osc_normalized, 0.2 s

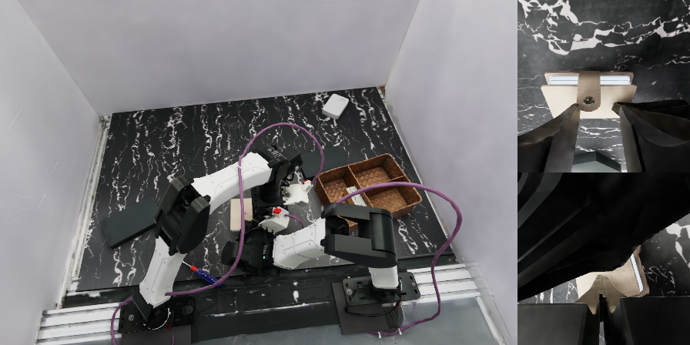R 225 45 39, 93 1 -36, -23 -75 -62, 0. L 251 8 64, -3 1 -100, -100 1 3, 39. Camera -143 26 891, 54 -4 -84, -10 -99 -2

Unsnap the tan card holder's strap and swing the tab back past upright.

[0.005, 0.005, 0.010, 0.011, -0.001, 0.000, 1.00, -0.009, -0.003, 0.001, 0.002, -0.003, 0.001, 0.16]
